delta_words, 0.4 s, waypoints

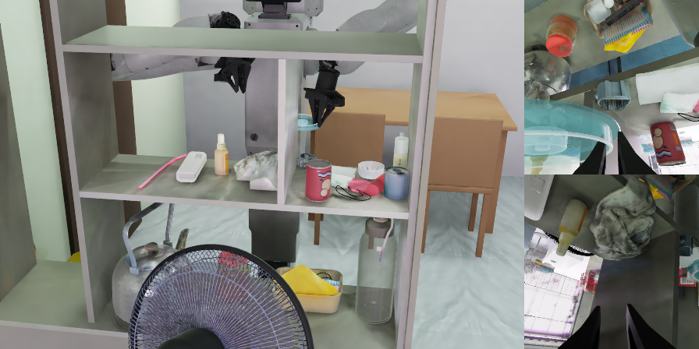R -63 466 1803, 18 72 -67, 87 19 45, 21. L 157 558 1772, -22 87 -44, 84 -6 -54, 9. Camera 1066, 0 37 93, 100 0 0

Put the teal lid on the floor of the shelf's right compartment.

R right 40 down 23 away 3 tipaway 4 ccw 7 tipleft 1 open 1 L left 82 up 19 away 18 tipnear 1 cw 13 tipright 1 close 9
